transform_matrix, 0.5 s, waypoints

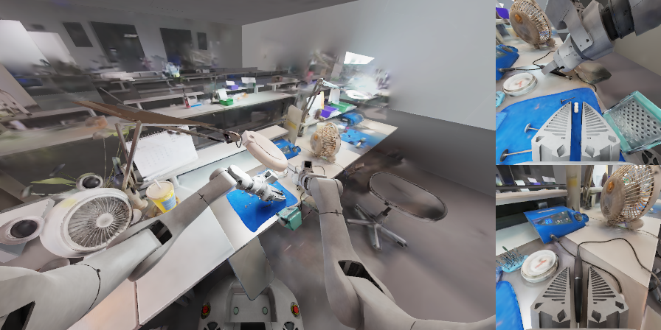R 684 -288 17, 78 -14 -61, -18 -98 0, 45. L 527 -162 19, 23 -74 -64, -96 -29 0, 24. Base. Camera 55 25 611, 78 -1 -63, 0 -100 1
right matrix: 0.604 -0.179 0.777 0.684 -0.108 -0.984 -0.142 -0.288 0.790 0.002 -0.613 0.017; gripper: 0.045
left matrix: 0.185 -0.956 0.227 0.527 -0.609 -0.293 -0.737 -0.162 0.771 -0.002 -0.637 0.019; gripper: 0.024
base: 0.000 0.000 0.000

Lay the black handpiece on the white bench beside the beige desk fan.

right matrix: 0.609 -0.170 0.775 0.685 -0.108 -0.985 -0.131 -0.287 0.786 -0.004 -0.618 0.017; gripper: 0.037
left matrix: 0.190 -0.955 0.227 0.527 -0.612 -0.296 -0.734 -0.162 0.768 0.001 -0.640 0.019; gripper: 0.017
